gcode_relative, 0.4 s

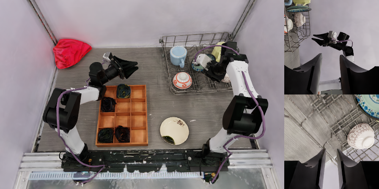R 381 -366 167, 41 14 -90, 83 -46 31, 19. L 403 41 248, 57 -82 5, 3 8 100, 30. Camera -170 -5 965, 49 1 -87, -1 -100 -2

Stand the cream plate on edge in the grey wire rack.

T1 G91 G1 X-75.2 Y14.9 Z-23.8 A12.6 B11.7 C-13.2 S25.9
T2 G91 G1 X0.0 Y0.0 Z0.0 A0.0 B0.0 C0.0 S29.9
